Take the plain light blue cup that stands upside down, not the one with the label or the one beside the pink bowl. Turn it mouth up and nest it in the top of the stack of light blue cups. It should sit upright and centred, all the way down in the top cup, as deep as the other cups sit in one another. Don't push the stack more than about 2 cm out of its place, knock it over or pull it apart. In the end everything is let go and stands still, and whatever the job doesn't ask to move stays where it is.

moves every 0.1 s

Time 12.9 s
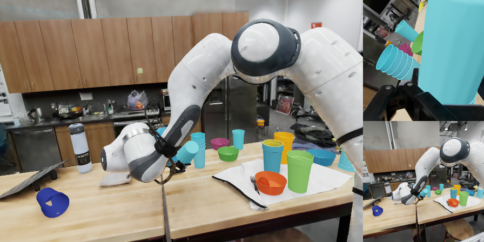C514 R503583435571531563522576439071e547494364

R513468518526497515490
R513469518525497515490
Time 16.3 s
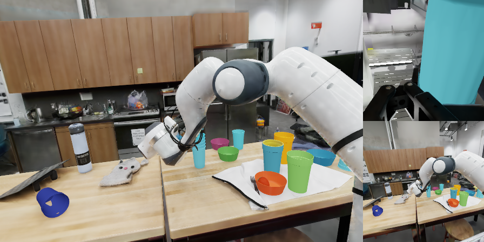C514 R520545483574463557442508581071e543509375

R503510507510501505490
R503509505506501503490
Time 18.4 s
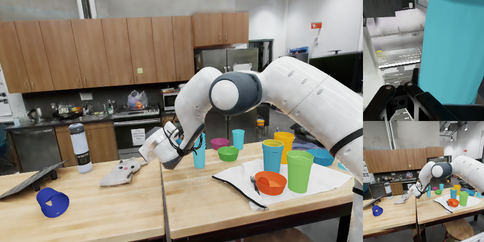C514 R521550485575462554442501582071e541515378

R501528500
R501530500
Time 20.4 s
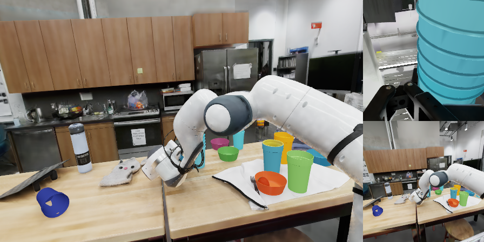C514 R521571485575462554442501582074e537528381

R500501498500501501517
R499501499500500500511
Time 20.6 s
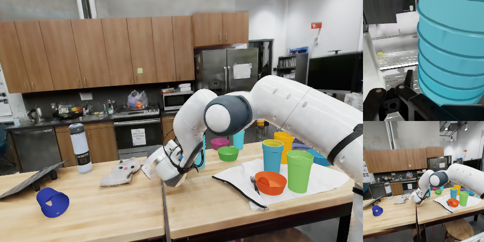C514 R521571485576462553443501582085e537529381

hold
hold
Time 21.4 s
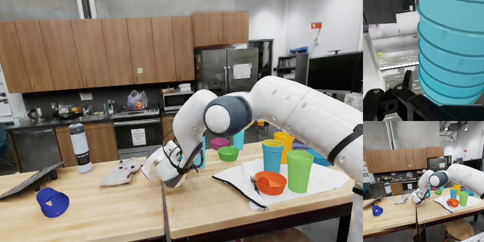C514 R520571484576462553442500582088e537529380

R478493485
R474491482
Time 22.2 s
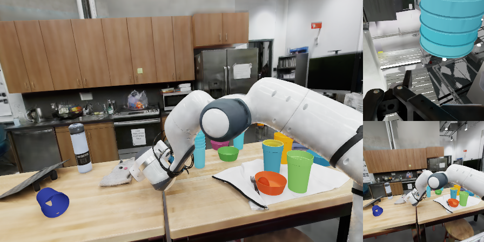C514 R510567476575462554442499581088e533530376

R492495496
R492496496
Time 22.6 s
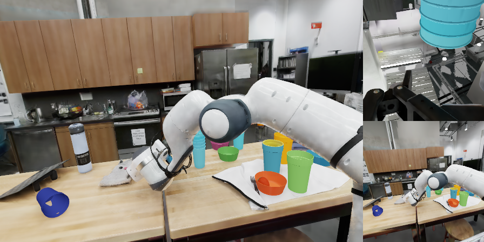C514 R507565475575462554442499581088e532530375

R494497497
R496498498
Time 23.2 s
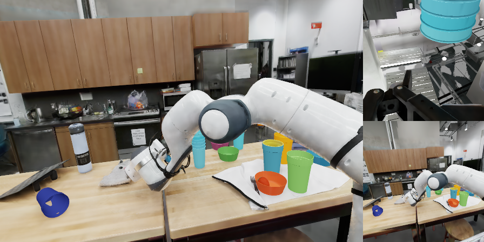C514 R506565474575462553442499581088e532530374

hold
hold
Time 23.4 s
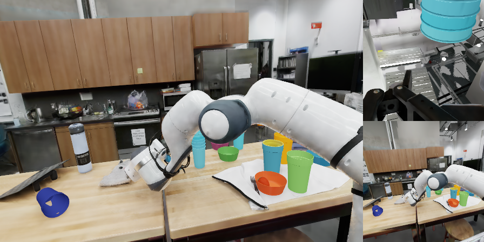C514 R506565474575462553442500582088e532530374

hold
hold
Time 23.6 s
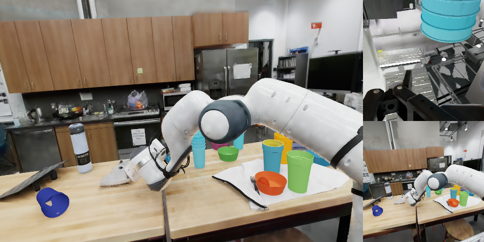C514 R506565474576462553443501582088e532530374

hold
hold
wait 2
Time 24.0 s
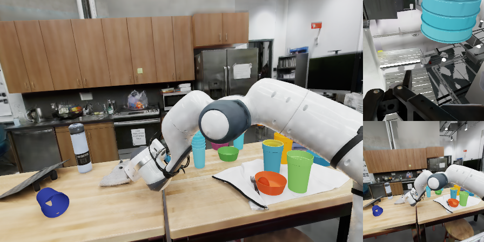C514 R506565474576462553443501582088e532530374

hold
hold
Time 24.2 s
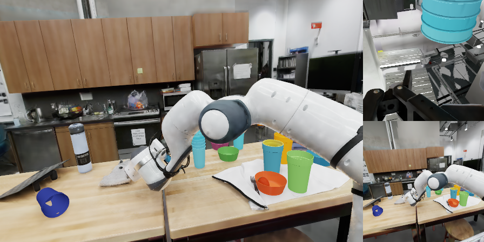C514 R506565474576462553443501582088e532530374

done
